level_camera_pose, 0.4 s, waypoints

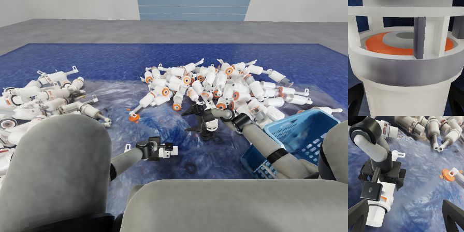R 55 475 417, -91 42 0, -16 -34 93, 76. L -104 718 401, 9 95 30, 1 30 -96, 89. Base. Camera 761, 0 72 69, 100 0 0
R514619354409542500484466593076 L474679350509595530501530404089 B500500500

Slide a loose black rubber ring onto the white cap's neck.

R514619354409542500484466593078 L473679350508595530502530405090
